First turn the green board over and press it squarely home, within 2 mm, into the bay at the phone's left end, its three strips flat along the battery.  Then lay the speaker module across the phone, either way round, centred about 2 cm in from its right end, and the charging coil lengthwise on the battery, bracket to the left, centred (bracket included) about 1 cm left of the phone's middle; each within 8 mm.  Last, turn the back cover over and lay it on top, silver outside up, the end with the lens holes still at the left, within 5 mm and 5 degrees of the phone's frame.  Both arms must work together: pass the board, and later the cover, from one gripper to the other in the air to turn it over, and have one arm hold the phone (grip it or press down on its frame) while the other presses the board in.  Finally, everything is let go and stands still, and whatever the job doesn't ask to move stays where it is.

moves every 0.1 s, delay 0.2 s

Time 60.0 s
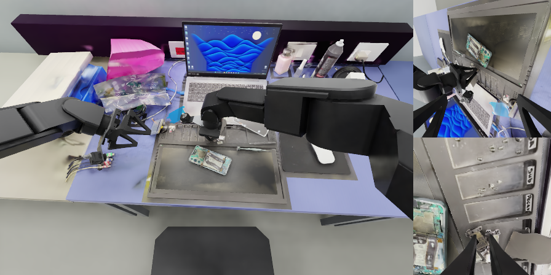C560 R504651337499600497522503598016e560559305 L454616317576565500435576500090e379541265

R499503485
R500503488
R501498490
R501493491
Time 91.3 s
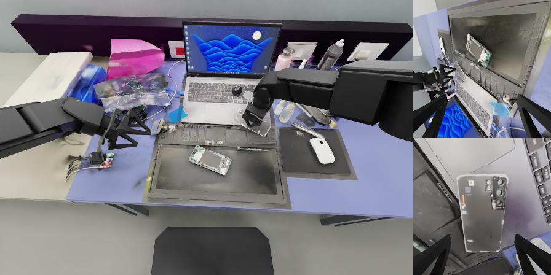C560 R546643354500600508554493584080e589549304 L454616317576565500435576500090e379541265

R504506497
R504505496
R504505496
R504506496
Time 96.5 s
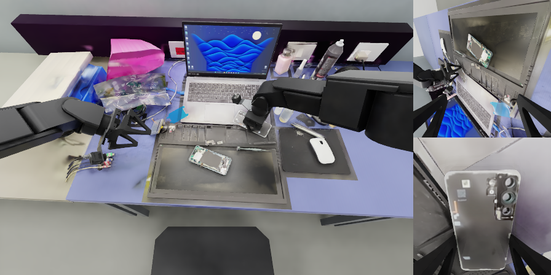C560 R547650352501600506553494585065e586553303 L455616317576565500435576501090e380541265

R474463490494510520500 L522503497502500484500
R471466484492512523500 L528501499503501480500
R471469480491513524500 L529501499503501478500
R472472476490513524500 L527503500502500479500
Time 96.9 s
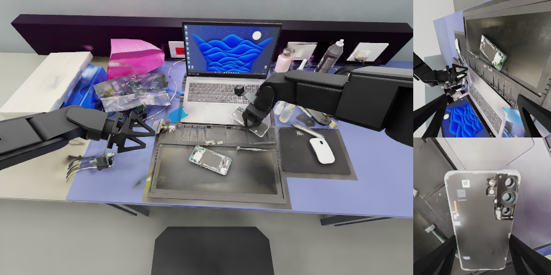C560 R540639348481598498562513577065e595552300 L461615315587549500451587505090e381546265

R471471477491512524500e524517476 L526504500502500479500
R471468479492512524500e521518475 L526503500503500479500
R470467478490513525500 L527504500503500479500
R473468478491512524500 L527504500502500479500
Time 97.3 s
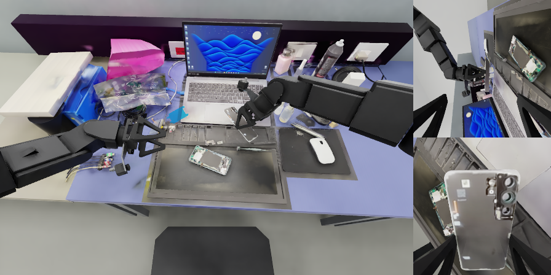C560 R529630338450586491566545560065e603557292 L473614314598518500482598510090e389559267

R474467480491513524500 L527504501502500479500
R474468478490513524500 L527503500503500479500
R474468477491512523500 L529503501502499483500
R474467478491512523500 L530501501502499486500
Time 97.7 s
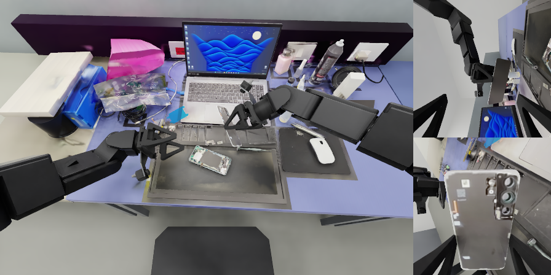C560 R517621329423563492556574539065e609564283 L483613312599486498514598514090e401574268

R478470481493510520500 L529494501501499491500
R483474485494509517500e501520476 L530493502500499496500e516511500
R491480493496505511500e500514483 L523491499e509506499
R495485498499503506500 L517489500
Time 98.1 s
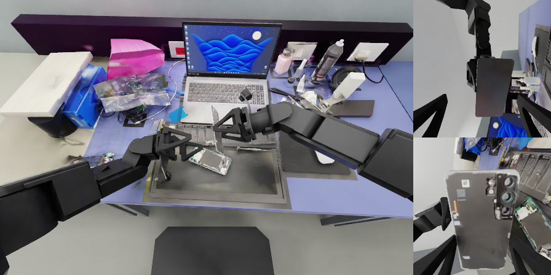C560 R508613320407538499537591520065e611572274 L495613312596471498529594516090e412583269

R495486503501501503500 L512492498
R496486504501500503500 L506494499
R497489504 L504495499
R497489504 L504495499
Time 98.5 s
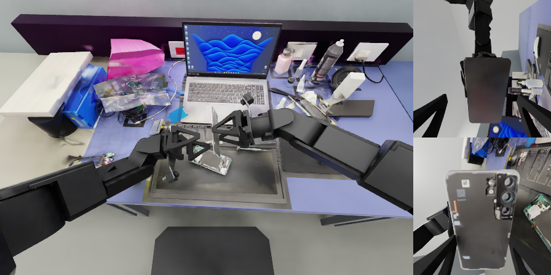C560 R507611318405533502532593516065e611576270 L500612312595470499530594516090e414585269

R498490505 L503495499
R498491503 L503496499
R499493502 L503496500
R499495502 L502497500
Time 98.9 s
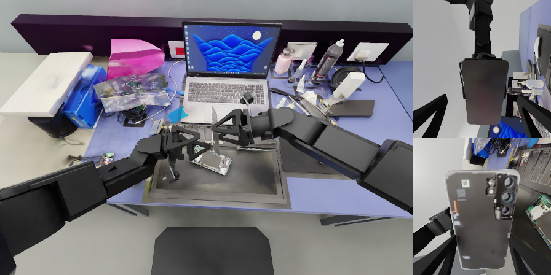C560 R506610318405531502531594516065e611576270 L500612312595470499530594516090e414585269

R500497502 L501498500
R500498501
hold
hold
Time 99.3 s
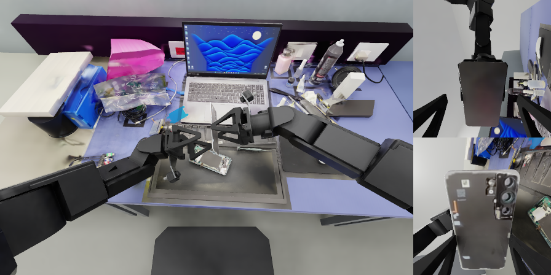C560 R506608318405531502531594516065e611576270 L501611312595469498531594516090e415585269

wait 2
L502499501
L504498501
L508497501
L510495501
L509495501
L508495501
L507495502
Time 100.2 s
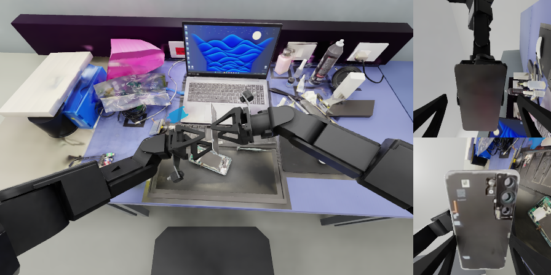C560 R506608318405531502531594516065e611576270 L503611312595469499531594516090e416585269

L508494502
L508495502
L507495502
L506496501
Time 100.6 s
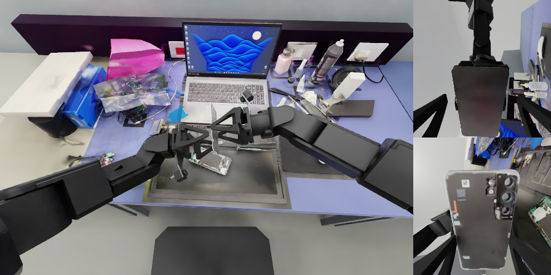C560 R506608318405531502531594516065e611576270 L506610313595469499531594516090e417585270

L504497501
L502497501
L502497501
L501497501
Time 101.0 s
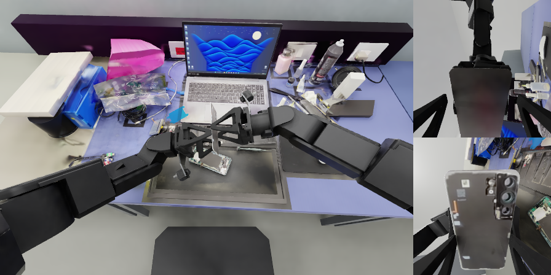C560 R506608318405531502531594516065e611576270 L507609313595468499531594516090e418585271

L501498501
L501498501
hold
hold
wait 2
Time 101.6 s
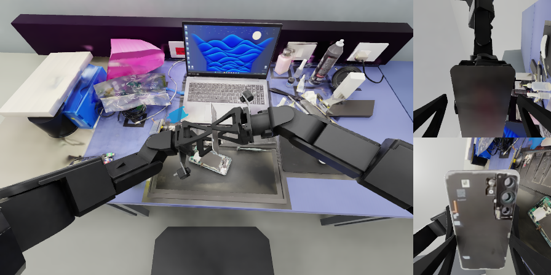C560 R506608318405531502531594516065e611576270 L507608314595468499531594516090e418585271

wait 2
L500499500500500500495
L500499500500500500495
L500499499500500500490
L500499499500500500490
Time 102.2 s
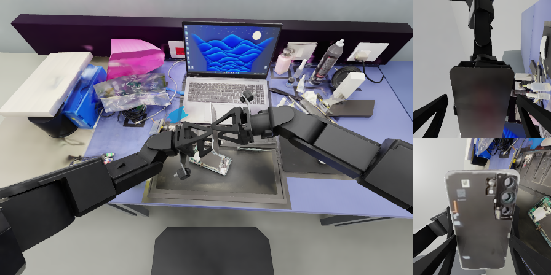C560 R506608318405531502531594516065e611576270 L508609314595469499531594516086e418585271

L499499500500500500490
L499500500500500500490
L499500500500499500490
L499500501500499500490
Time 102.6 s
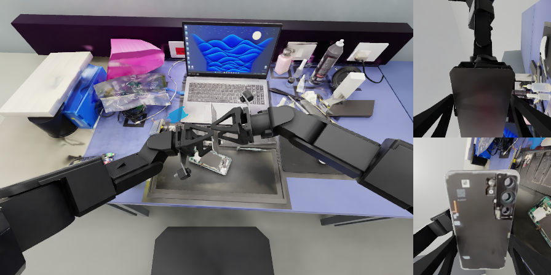C560 R506608318405531502531594516065e611576270 L508609314595469499531594516069e418585271

L499500500500500501490
L499500500500500501490
L500500499500500500495
L500499499500500500495
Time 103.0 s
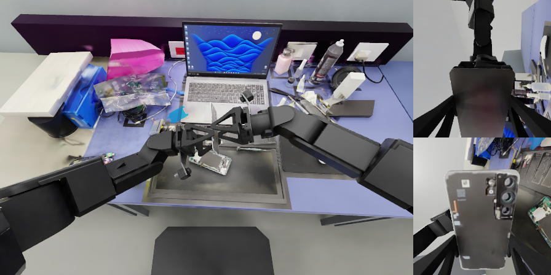C560 R506608319405531502531594516065e611576270 L508608314595469499531594516065e418585271

L500500500500500500495
L500500499500500500505
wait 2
R500500500500500500520
R500500500500500500520
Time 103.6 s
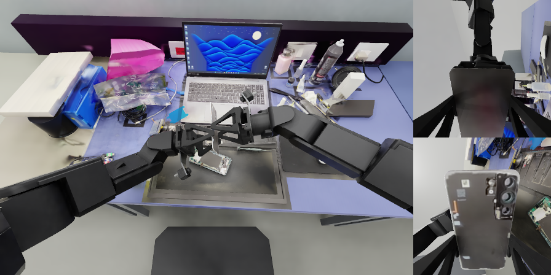C560 R506608319405531502531594516065e611576270 L508608314595469499531594516065e418585271

R500500500500500500513
hold
hold
hold
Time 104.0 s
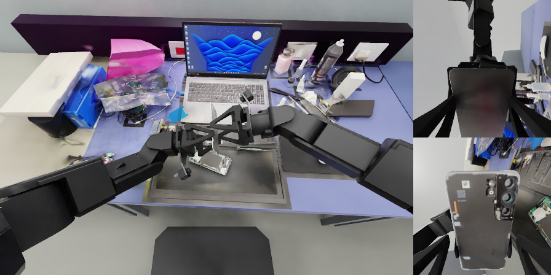C560 R506608319405531502531594516084e611576270 L508609314595469499531594517065e418585271

hold
R506498500
R511497500 L500499501
R524492500
R537489501
R548486502e529487476 L500502500496497505500
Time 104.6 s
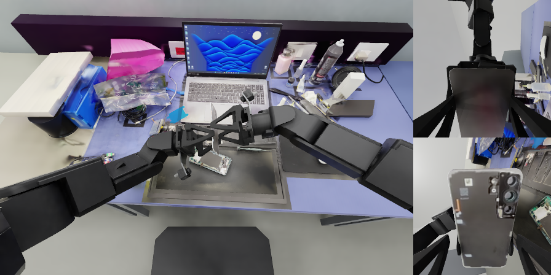C560 R507607318405530501529594517084e612575269 L508609314595469499531594517065e417585271

R550484501e528488473 L501505501493495510500
R551481499 L498506497488492516500
R553480498 L499509498483488522500
R552481500 L501502492482489523500
